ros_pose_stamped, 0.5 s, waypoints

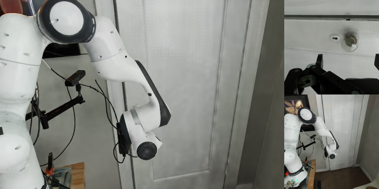R 422 318 132, 12 95 -29, 4 29 96, 85. Camera 265 -498 647, 21 90 -39, 97 -25 -6
pose: {position: {x: 0.4220, y: 0.3180, z: 0.1323}, orientation: {x: 0.052, y: 0.801, z: 0.595, w: 0.039}}
gripper: {position: 0.0846}

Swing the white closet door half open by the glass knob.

pose: {position: {x: 0.4581, y: 0.4396, z: 0.1202}, orientation: {x: 0.063, y: 0.704, z: 0.705, w: 0.063}}
